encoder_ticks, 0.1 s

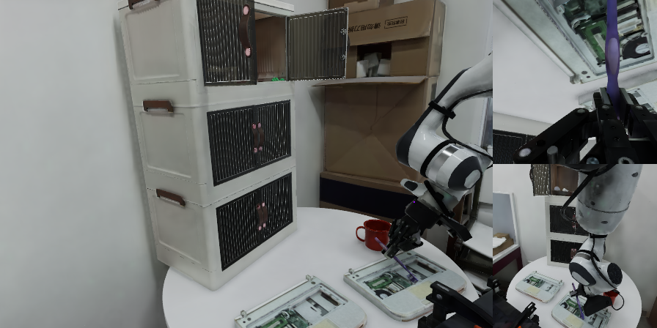R joints -68 57 29 -123 38 162 -141, 436 -189 110, 34 51 -79, -81 58 2, 13. Camera 18 501 580, 82 -50 -26, -53 -84 -6
1279,2699,2373,650,2484,3887,444,13

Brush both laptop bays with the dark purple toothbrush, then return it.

1280,2712,2370,666,2478,3874,440,0
